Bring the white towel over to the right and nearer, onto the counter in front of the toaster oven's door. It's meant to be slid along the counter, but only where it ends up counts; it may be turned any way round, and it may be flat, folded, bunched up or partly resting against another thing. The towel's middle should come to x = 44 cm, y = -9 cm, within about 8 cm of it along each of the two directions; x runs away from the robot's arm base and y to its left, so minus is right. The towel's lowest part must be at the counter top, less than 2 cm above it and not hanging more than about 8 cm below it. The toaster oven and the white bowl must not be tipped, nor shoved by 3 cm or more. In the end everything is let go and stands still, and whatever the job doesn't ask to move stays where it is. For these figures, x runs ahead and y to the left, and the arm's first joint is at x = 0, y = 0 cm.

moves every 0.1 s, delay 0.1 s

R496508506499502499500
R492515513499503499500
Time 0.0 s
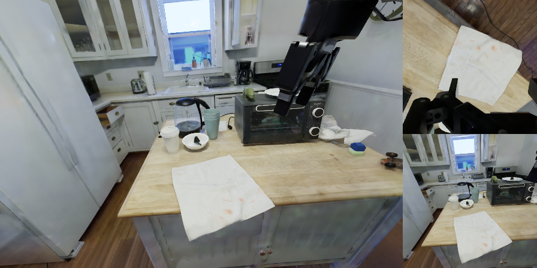C528 R540529317484598510425494435088e649442248

R486525521498505498500
R481531529498507498500
R479532532498508497500
R476534534499508497500
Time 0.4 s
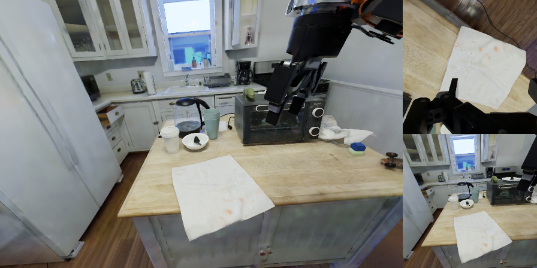C528 R538536320486599508422493438088e644440253

R474534534499508497500
R475532532499508497500
R475533532499508497500
R475534532499508497500
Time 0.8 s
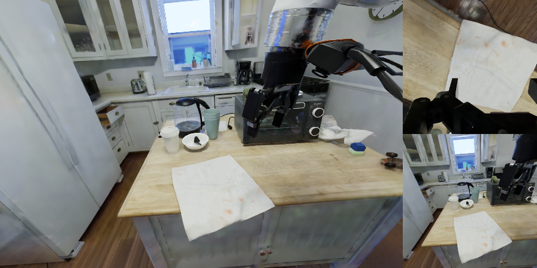C528 R533547328489599506417495444088e633439263

R476533530499508498500
R476536530499508498500
R477538530499508498500
R478536528499508498500
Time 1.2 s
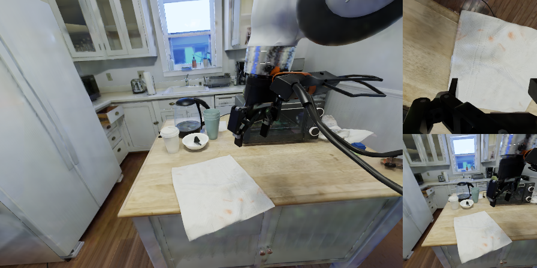C528 R528557335493600505413496450088e624441274

R478538527498508498500
R478539527498508498500
R480538527499508498500
R482539526499508498500
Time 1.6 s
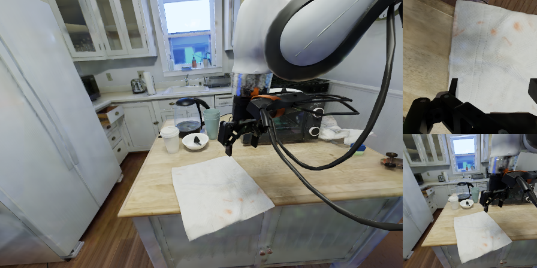C528 R524569341496600502410497457088e615445285

R484536523499507498500
R486532521500506498500
R487526518500505499500
R488520516501505499500
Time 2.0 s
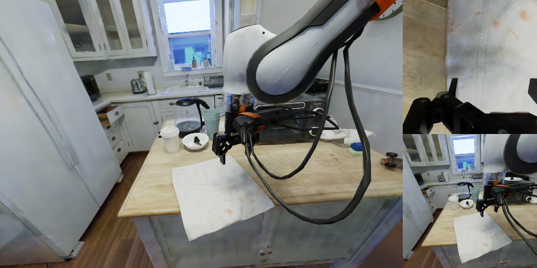C528 R521580345498600500407498462088e608450294

R490516513501504499500
R491512511502503499500
R492510510502503499500
R493509509502503499500
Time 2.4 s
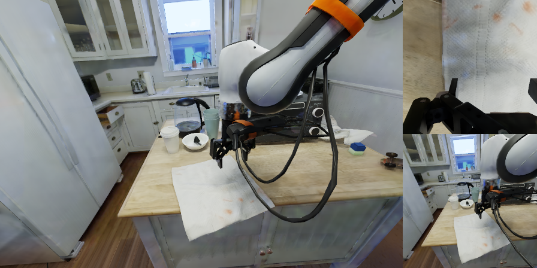C528 R520585347499600498406499465088e605453298

R493509509502503500500
R494509509502502500500
R494508509
R495506508
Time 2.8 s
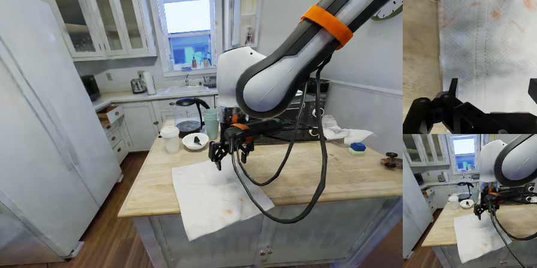C528 R519588348500600498406499467088e603455299

R495503508
R495501507
R495499507503501500500
R496499507503501500500
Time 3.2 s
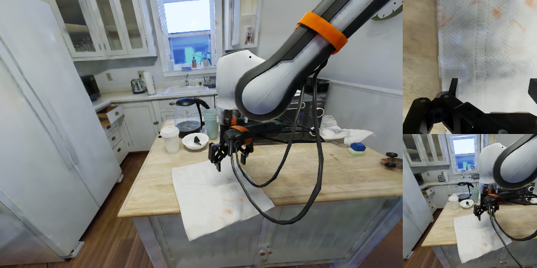C528 R519589348500600497406499467088e602456300

R496499507
R497500505
R498500503
R499500502
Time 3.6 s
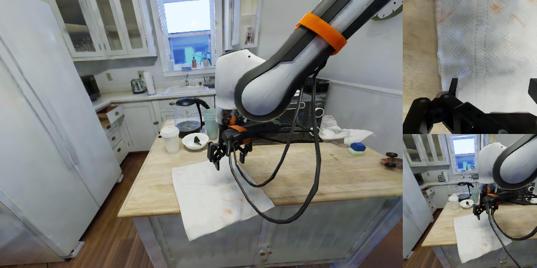C528 R518589349500600500405499468088e602456300

hold
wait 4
R501512498
R502524497
R502536497
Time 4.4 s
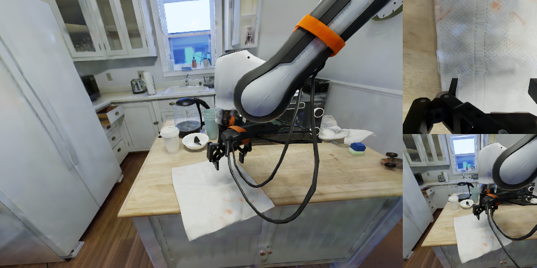C528 R518590350499600500405500468088e601457301

R503543496
R503540496
R503533497
R502523498
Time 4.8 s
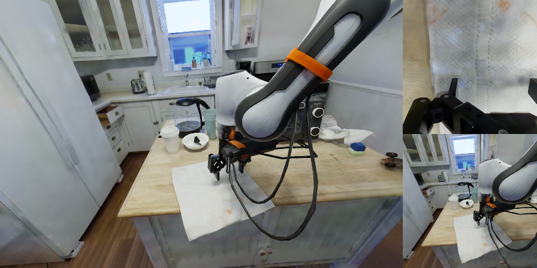C528 R518602349500600500405500468088e597461304

R501515499
R507507500500502500500
R514505500
R528505500500504500500
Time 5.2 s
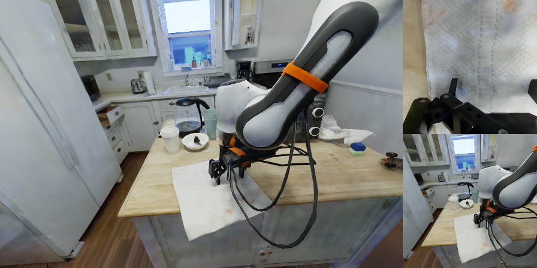C528 R518606349500600500405500468088e596463305

R542505499500506500500
R556505498499507499500
R566504496498508498500
R565504493498507498500
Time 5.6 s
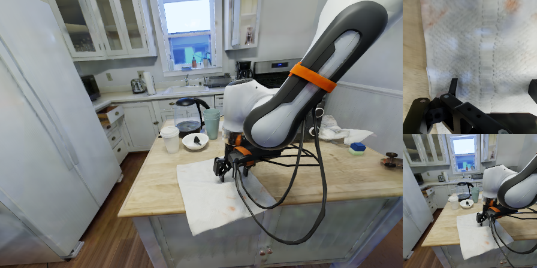C528 R524606351498600502404499472088e598461305

R566505491497508499500
R565505489497508499500
R561505488497508499500
R563505488497508499500
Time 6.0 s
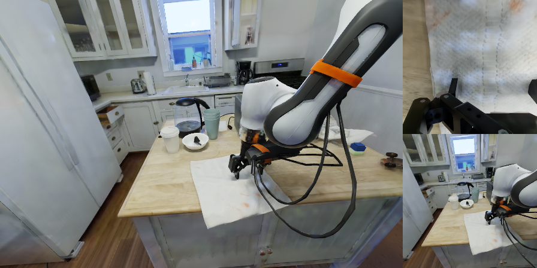C528 R538606353499600503402500479088e603457303

R564505488497509499500
R560505488496508499500
R562505489496508499500
R563505489496508500500
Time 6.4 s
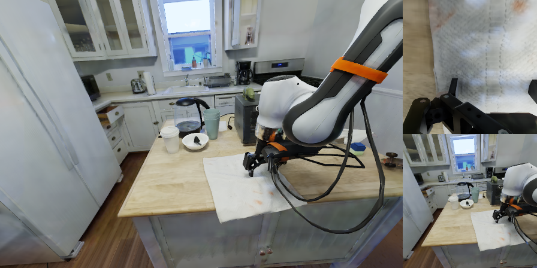C528 R551606354499600503401500486088e609454302

R560505489497507500500
R562505490497507500500
R563505490497507499500
R558505489496506499500
